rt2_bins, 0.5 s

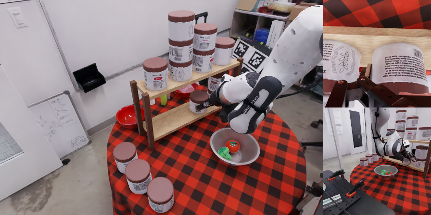R 724 -147 117, 65 -14 -74, 20 98 -1, 88. Camera 294 493 720, 59 -50 -63, -68 -73 -5

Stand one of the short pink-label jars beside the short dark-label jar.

0 131 127 128 128 128 128 0
